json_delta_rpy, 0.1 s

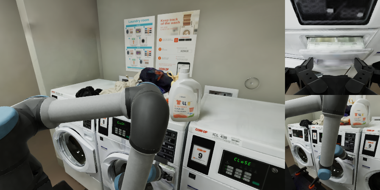R 528 -260 -291, 70 5 -71, 5 -100 -1, 85. Camera -34 -497 402, 79 52 -33, 55 -84 0

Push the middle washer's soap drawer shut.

{}
